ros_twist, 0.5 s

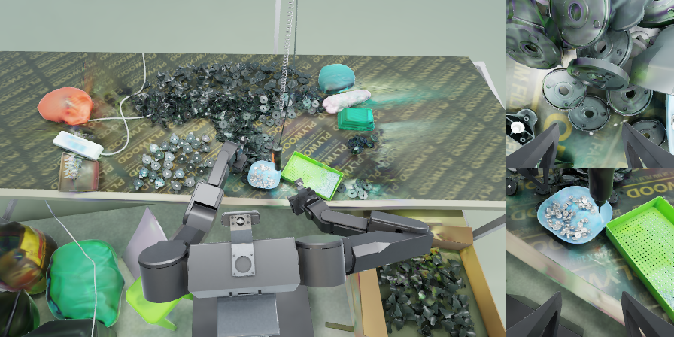R 340 -209 124, 67 32 -67, 43 -90 1, 54. L 544 25 36, 9 -5 -99, -51 -86 0, 55. Camera -172 -28 1278, 49 -2 -87, -6 -100 -2

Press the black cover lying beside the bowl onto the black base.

right_twist: {linear: {x: 0.000, y: 0.000, z: 0.000}, angular: {x: 0.00, y: 0.00, z: 0.00}}
right_gripper: {position: 0.055}
left_twist: {linear: {x: -0.001, y: 0.006, z: -0.011}, angular: {x: 0.00, y: 0.00, z: 0.00}}
left_gripper: {position: 0.057}
